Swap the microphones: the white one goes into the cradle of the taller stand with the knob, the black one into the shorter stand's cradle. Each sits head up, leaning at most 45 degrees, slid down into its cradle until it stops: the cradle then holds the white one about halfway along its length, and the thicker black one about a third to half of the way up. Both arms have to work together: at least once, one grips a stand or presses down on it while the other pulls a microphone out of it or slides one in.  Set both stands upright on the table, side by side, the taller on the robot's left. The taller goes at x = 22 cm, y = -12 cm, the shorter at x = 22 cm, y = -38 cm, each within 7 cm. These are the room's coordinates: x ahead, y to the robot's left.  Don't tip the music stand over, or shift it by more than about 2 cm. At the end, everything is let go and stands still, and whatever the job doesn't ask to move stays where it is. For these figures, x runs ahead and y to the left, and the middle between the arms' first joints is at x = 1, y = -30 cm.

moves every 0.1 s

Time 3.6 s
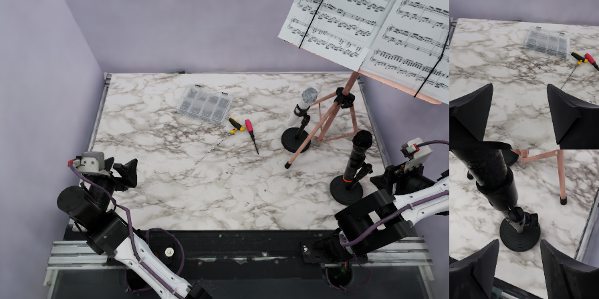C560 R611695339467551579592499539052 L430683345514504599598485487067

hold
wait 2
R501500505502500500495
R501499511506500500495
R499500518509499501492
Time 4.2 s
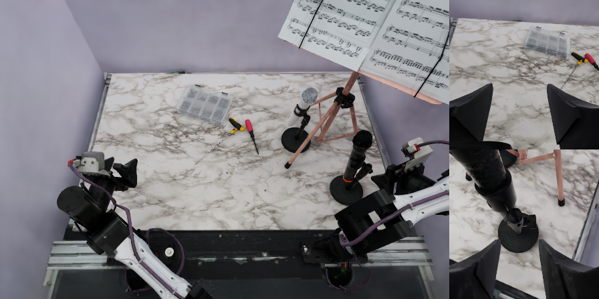C560 R612694340468550581592497539048 L430683345514504599598485487066

R497503523512498503495
R491510524511497505500
R488515523510497506500
R489517518507498506500
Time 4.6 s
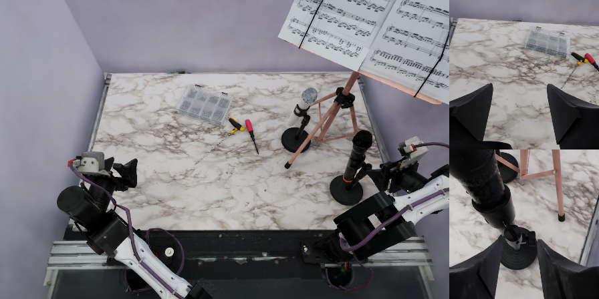C560 R609697345463541584591497541044 L430683345514504599598485487066

R490516514506498505500
R493513510504499504500
R493512506502499504500
R495508504
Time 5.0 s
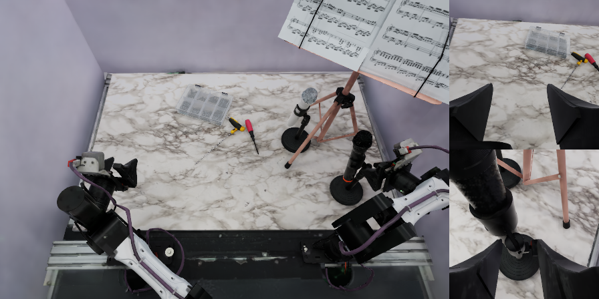C560 R608700347461537585591499542044 L430683345514504599598485487066

R496506503
R496505503
R495505503
R495506502
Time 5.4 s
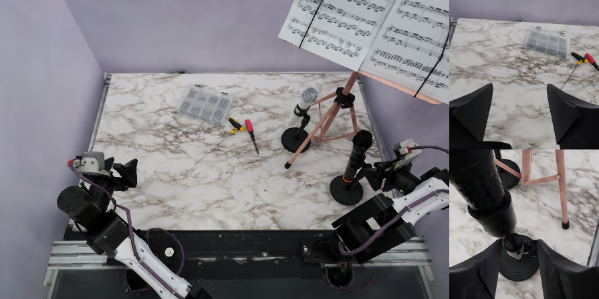C560 R608700348462536585591498542044 L430683345514504599598485487066

R495506502
R496505501
R498502501
hold
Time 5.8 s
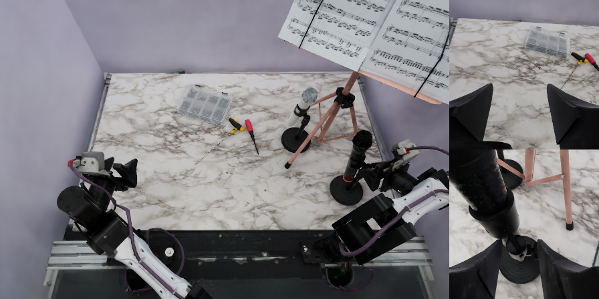C560 R607701348460536585591500542044 L430683345514504599598485487066

hold
hold
hold
R499500500500500500460
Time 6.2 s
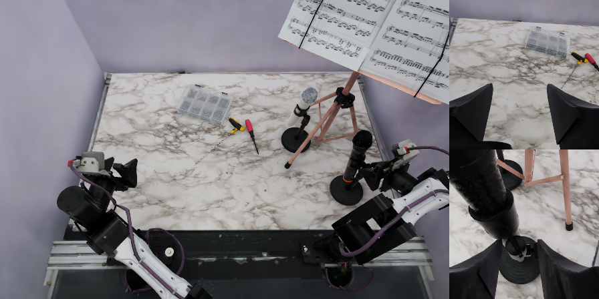C560 R607701348460535585591500542038 L430683345514504599598485487066

R499500500500500500460
R499500500500500500469
R500500500500500500472
R498495500500500501472
R497490500501500502472
R494478502503499504490
R491466504504498505490
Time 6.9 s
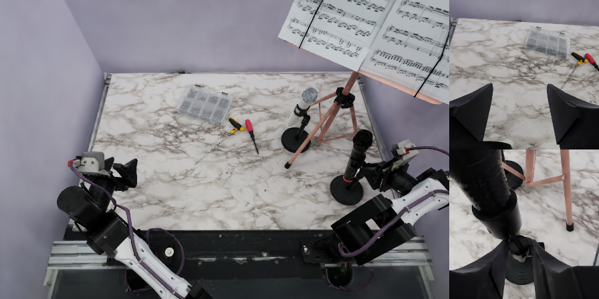C560 R606701348460535585591500543029 L430683345514504599598485487066

R480455509506494504490
R471447514508490502490
R452451515509483500490
R437456514509478499490
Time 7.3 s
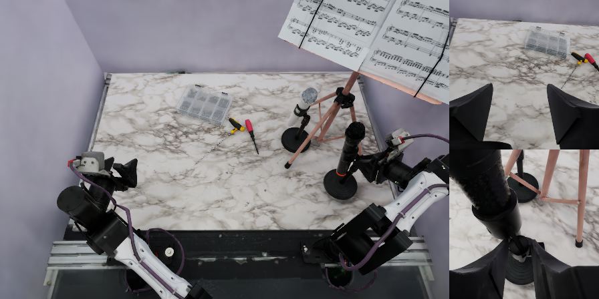C560 R595692351448535578584500555029 L430683345514504599598485487066

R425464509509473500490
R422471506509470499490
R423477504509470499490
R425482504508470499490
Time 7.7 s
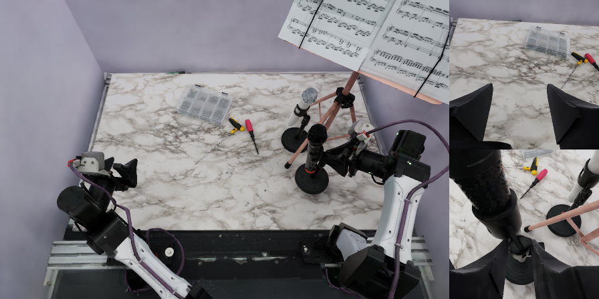C560 R567687349423532555558497582029 L430683345514504599598485487066

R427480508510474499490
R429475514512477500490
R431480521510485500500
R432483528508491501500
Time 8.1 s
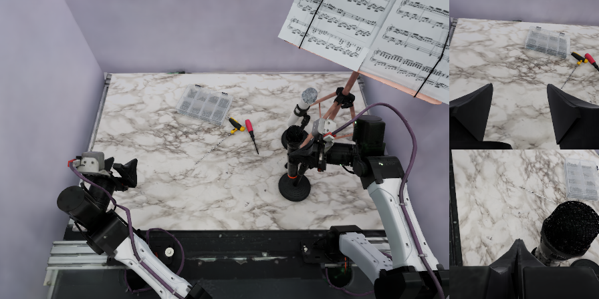C560 R541681346408527527525490596000 L430683345514504599598485487066

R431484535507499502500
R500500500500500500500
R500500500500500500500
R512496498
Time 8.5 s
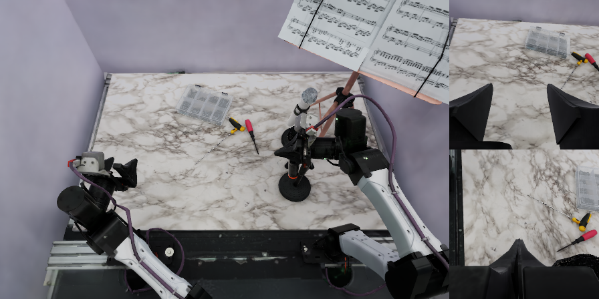C560 R534681348406527522521494597000 L430683345514504599598485487066

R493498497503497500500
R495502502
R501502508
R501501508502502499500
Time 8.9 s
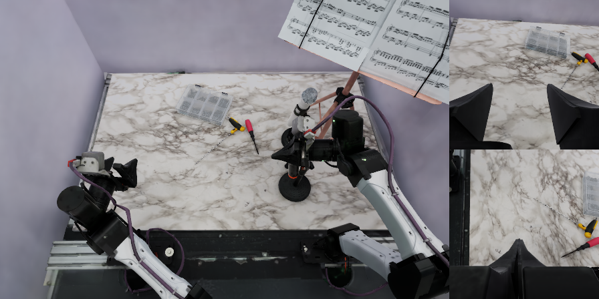C560 R531681345405526518516493598000 L430683345514504599598485487066

R501501508502502499500
R501501505502503499500
R500501501501503498500
R502502491500503498514
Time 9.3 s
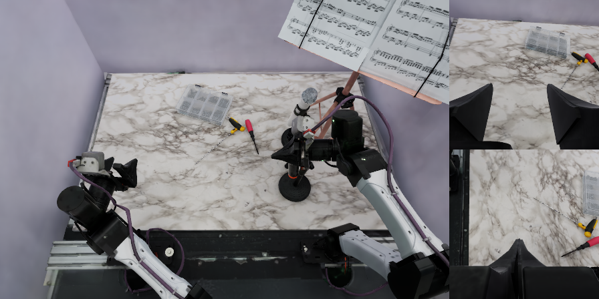C560 R531681345405527518517493598000 L430683345514504599598485487066

R504502481500502497505
R515503472501504497510
R525505468502506496500
R537509476503512495520
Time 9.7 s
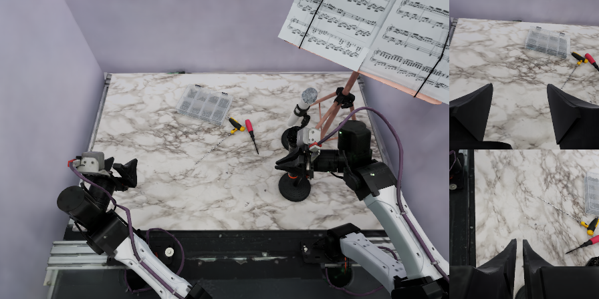C560 R535680337406526521518489598012 L430683345514504599598485487066

R546513486504517494514
R551518502501522493519
R551521510498524493510
R548526515492523495518
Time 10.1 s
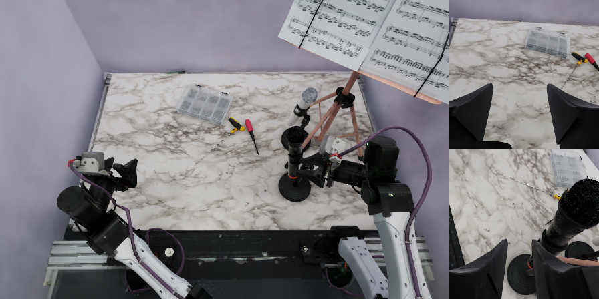C560 R551682339416529546543482589033 L430683345514504599598485487066

R546529515489521497512
R539528510487516500516
R532529507486513503509
R520524501488508504507
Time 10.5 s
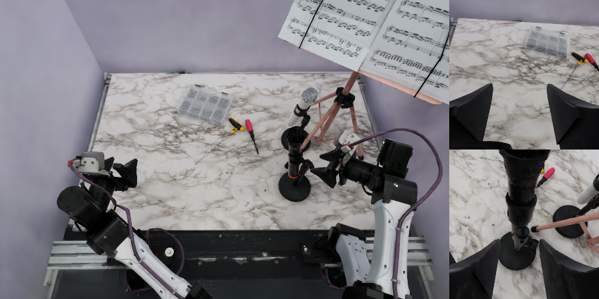C560 R565690345428536560561492579050 L430683345514504599598485487066

R511518497491504504500
R503509495495501503500
R499504495497499502500
R498503495498499502500
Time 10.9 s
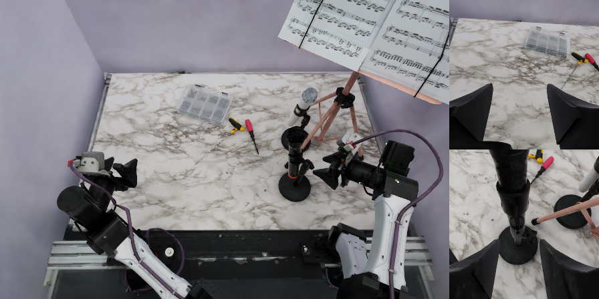C560 R567693345430538560564496577051 L430683345514504599598485487066

R498502496
R498502496
R498502496
R498502496
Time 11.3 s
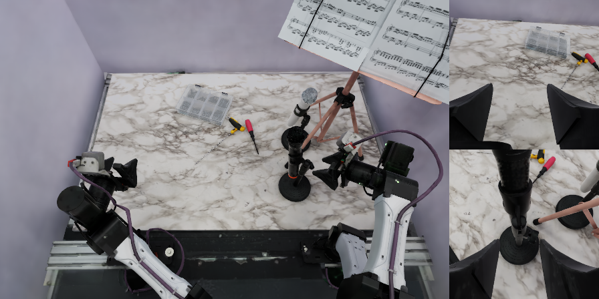C560 R567693345429538560563496577051 L430683345514504599598485487066

R499501497
hold
hold
hold
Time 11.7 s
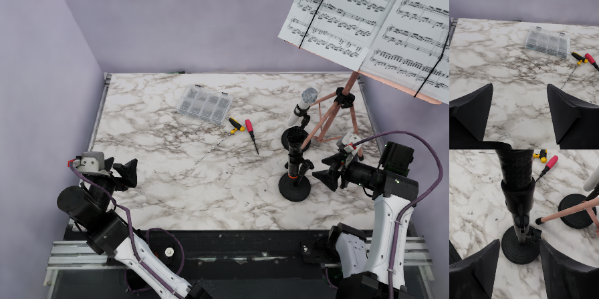C560 R566694344429538559563498578051 L430683345514504599598485487066

hold
hold
R500499507501502500500
R499499514501503499500
R495500520502504500492
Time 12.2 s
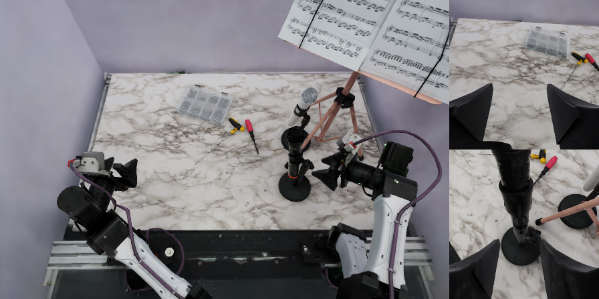C560 R566694345428537559563500577050 L430683345514504599598485487066

R491501524503505499493
R489505523503505499494
R488508522503505499500
R491508519503505499500
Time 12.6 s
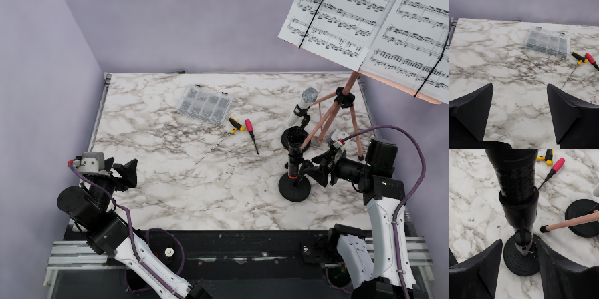C560 R560698348426537556561503579045 L430683345514504599598485487066

R494508517503505498500
R498505514503505498500
R500503512503505498500
R502500510503505498500
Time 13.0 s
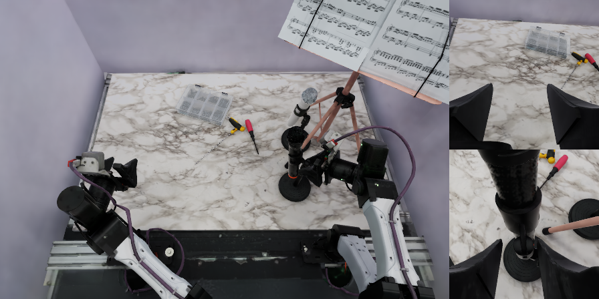C560 R558702349427538556562504578045 L430683345514504599598485487066

R502498509504504498500
R502496508504504498500
R502496508504503498500
R502496507504503498500
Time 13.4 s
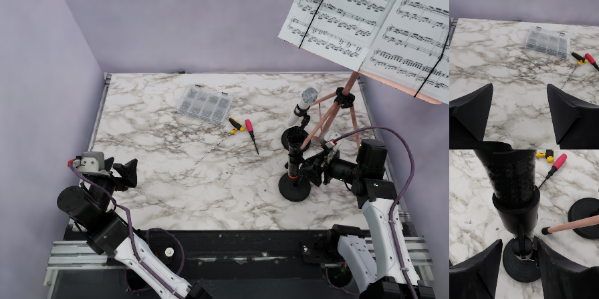C560 R558702350427538557563503578045 L430683345514504599598485487066

R502496507504503498500
R502496506503503499500
R502497504
R501499503
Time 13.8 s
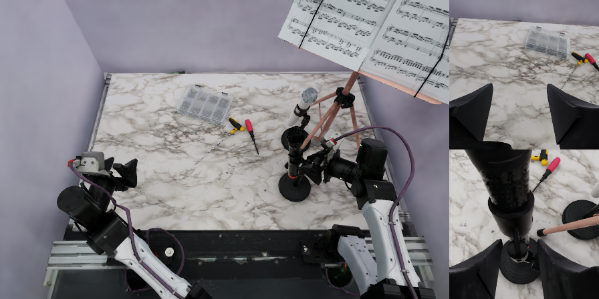C560 R559701351429537560565500576045 L430683345514504599598485487066

R501500501
hold
hold
hold
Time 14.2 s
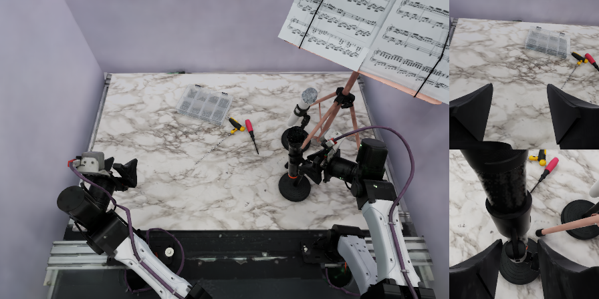C560 R559701352430537560565500576045 L430683345514504599598485487066

R500500499500499500460
R500500499500499500460
R500500499500499500469
R500500499500500500477
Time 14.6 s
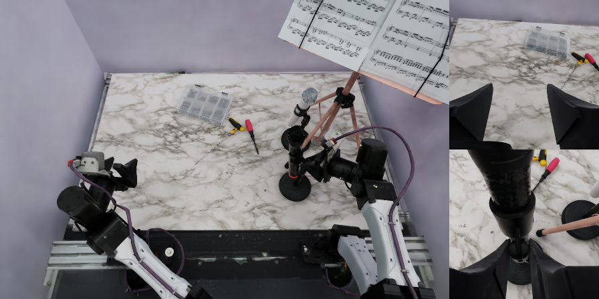C560 R559701352429537560565500576023 L430683345514504599598485487066

R499495499501500500477
R497491499501499500477
R494479500504499501490
R491466500507498501490
R479449501511494502490
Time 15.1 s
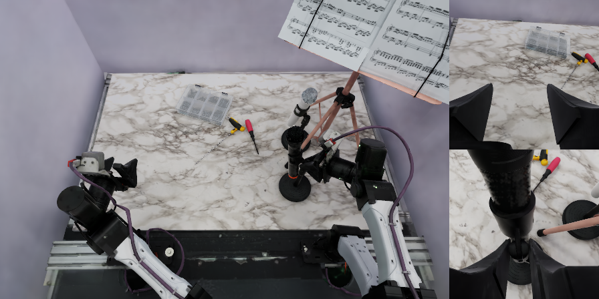C560 R558701351429538559564501576023 L430683345514504599598485487066

R469432503516489503490
R452423508521483504490
R441421513523479506490
R430432517521478507490
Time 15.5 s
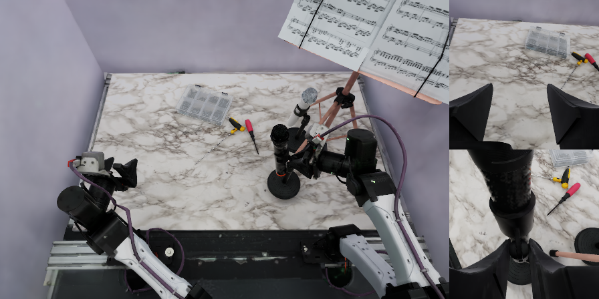C560 R544691348419536546548498588023 L430683345514504599598485487066

R424439521519480509490
R421444523518484510490
R419443524518488512490
R417436524519492515490
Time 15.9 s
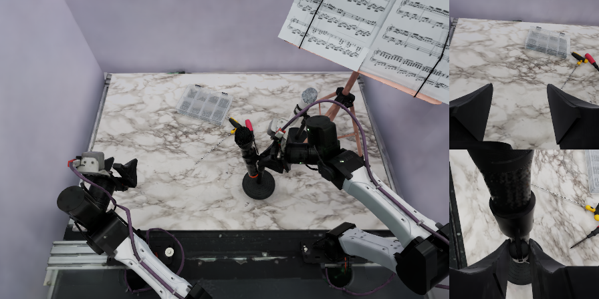C560 R523693349412540527530501595024 L430683345514504599598485487066

R414431525518495517490
R413429525517499519490
R413428523516502520490
R413428522514506521490
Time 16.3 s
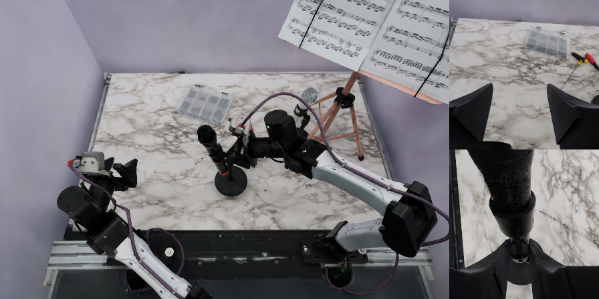C560 R496692351410540520522500598024 L430683345514504599598485487066

R413426521513508521490
R413423519512510523490
R414420518512511524490
R424421516513511526490
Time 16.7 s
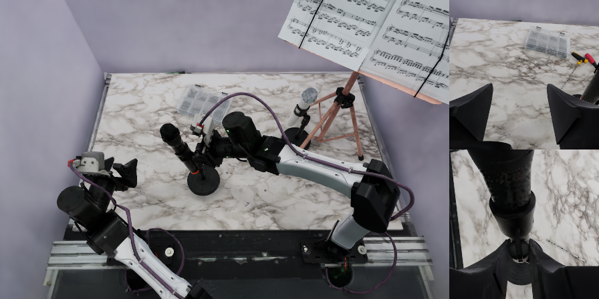C560 R473692352411540523526500597024 L430683345514504599598485487066

R433422515512510527490
R452428516512508527490 L500501500
R464433517512506526490 L501502500
R476440516512505525490 L507509497497503499500
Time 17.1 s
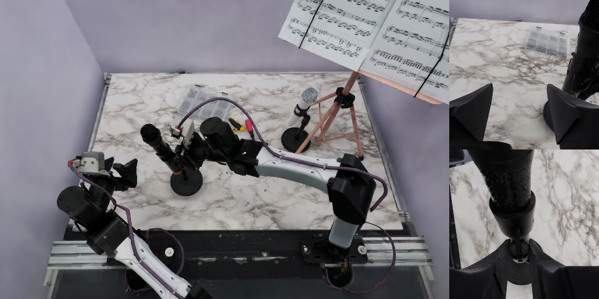C560 R461694352412538527529500596024 L430683345514504599598485487066

R481445515512504524490 L513516494495506498500
R485454511511503521490 L525514490495511499500
R488467508508502518490 L537508486497515502500
R493481505506502512490 L544497488502520504500
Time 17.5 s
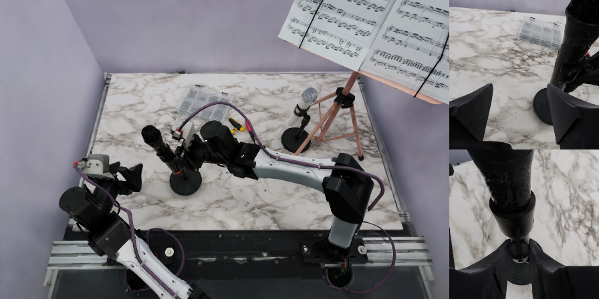C560 R461698353412537529531499595024 L435687343520508598597482481066

R497490504504502509490 L548487491505523505500
R498489504503502508490 L541484499506522504500
R501494503502502505490 L534485505506519501500
R503498501501502503490 L520490509504512500500
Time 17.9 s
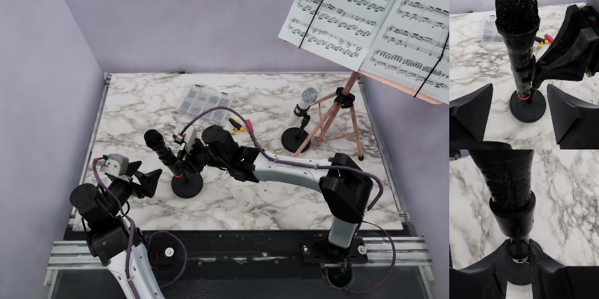C560 R462701352411536529531500595024 L449686341545507589589485456066

R506502500500502501490 L509497511501506498500
R506502500 L502501510
R505502501 L499501507
R505502501 L500498504
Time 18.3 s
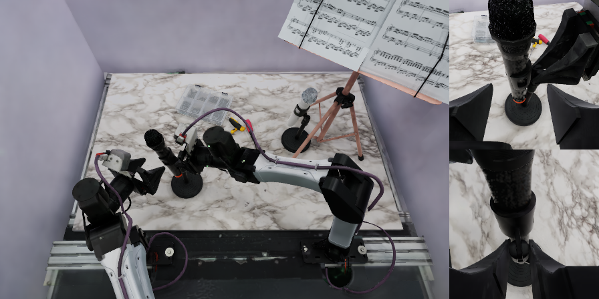C560 R462701352411535529531500595024 L450686343548507588587482454066

R505502501 L500497503
R505502500 L500497503
R505502500 L501497502
R505502500 L501498502
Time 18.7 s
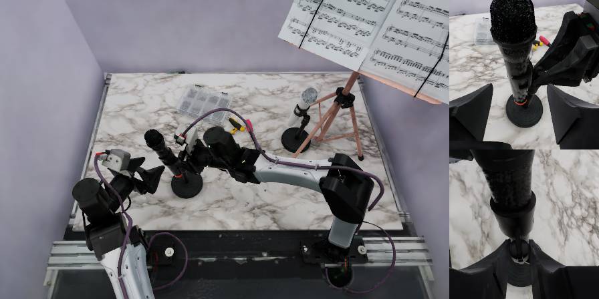C560 R462701352411535529531499595024 L450685343547506588587483454066

R505502501
R504502500
R503502500
R502502500
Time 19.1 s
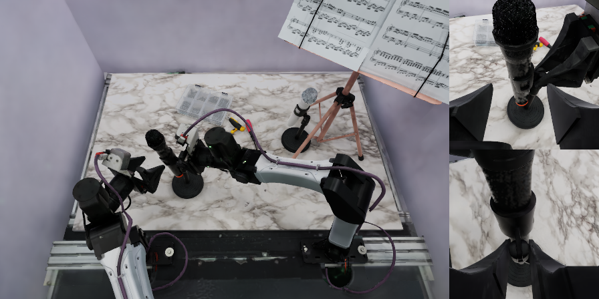C560 R462701352411535530531500595024 L450685344548505588587484454066

R502502500
R501502500
R501502500 L499498505502499501500
R501502501 L499495510503498501500
R500503501500501500490 L501494517504497501500
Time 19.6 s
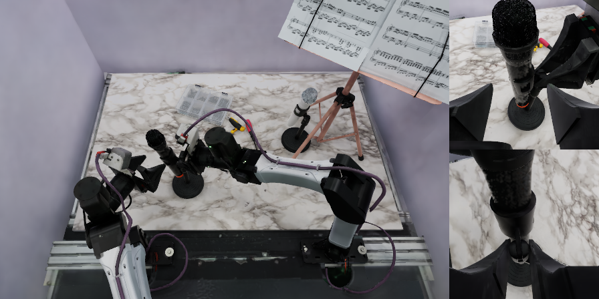C560 R463701352411535530532500595024 L451685345549505587587485453066

R500504501 L503493522505496501500
R500506501 L506496525504497500500
R501507501 L507497528503496500500
R501507501 L505499526502496500500
